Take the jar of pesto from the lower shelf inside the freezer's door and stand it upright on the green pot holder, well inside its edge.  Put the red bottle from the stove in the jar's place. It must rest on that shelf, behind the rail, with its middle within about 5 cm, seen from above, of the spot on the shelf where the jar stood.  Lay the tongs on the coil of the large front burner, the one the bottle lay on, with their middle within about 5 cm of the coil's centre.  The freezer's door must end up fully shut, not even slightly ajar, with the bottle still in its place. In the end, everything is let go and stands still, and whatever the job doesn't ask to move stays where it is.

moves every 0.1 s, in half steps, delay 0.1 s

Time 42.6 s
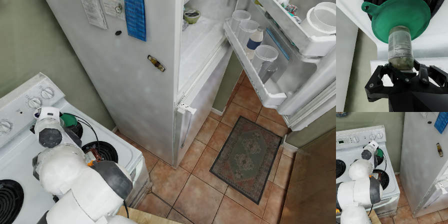C557 R345689364439555557432499427074e457613260

R504504498500500500510
R508500506
R508496509
R506494508
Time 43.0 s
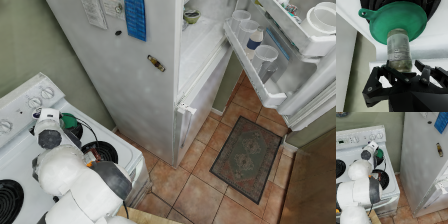C557 R345690363439556556432498427086e457613260

R505494507
R503494505
R502496501
hold
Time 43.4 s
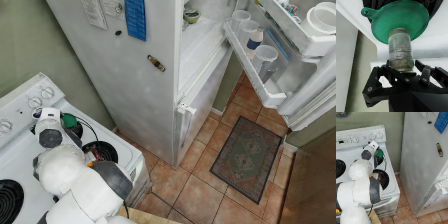C557 R346689364439555557431498428086e457613260

R517486483499496494500
R534474466500494490500
R544468456499492479500
R548468449497488469500
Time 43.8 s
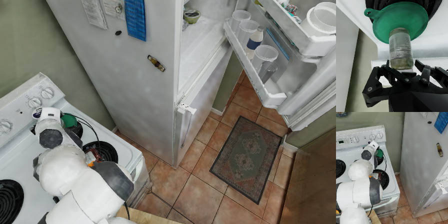C557 R348688363439556557432500427086e459611259

R546478450495486459500
R542484452496484455500
R539494449495480452500
R536500447494476451500
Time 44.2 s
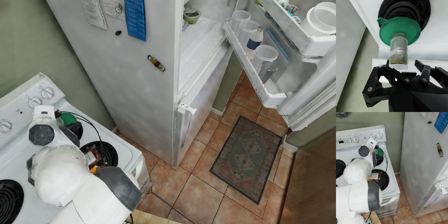C557 R353684356446566552438510422086e465603254

R536506441493474452500
R535506436493470452500
R537506430493468452500
R540506429491466454500
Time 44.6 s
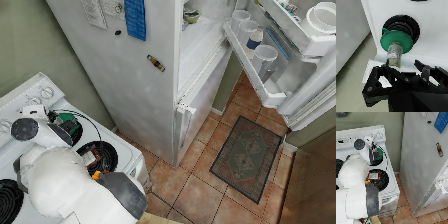C557 R358684348457579543452521415086e469599249

R541506425491466454500
R541506425492464457500
R541506425492462457500
R543506426492460460500
